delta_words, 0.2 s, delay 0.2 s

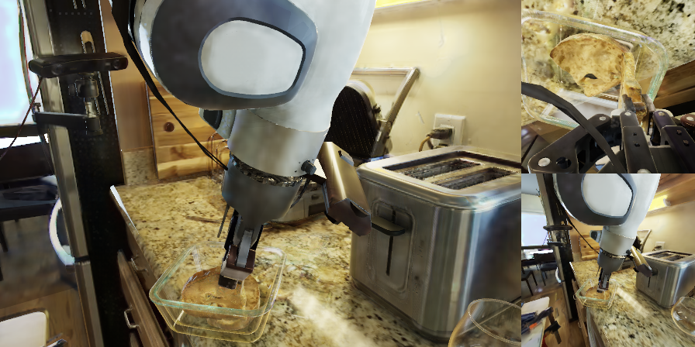R -43 243 375, -30 93 22, -7 21 -98, 12. Camera 345, -1 30 96, 100 2 0

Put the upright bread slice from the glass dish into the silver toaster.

R left 1 up 45 near 6 tipnear 1 cw 3 close 1
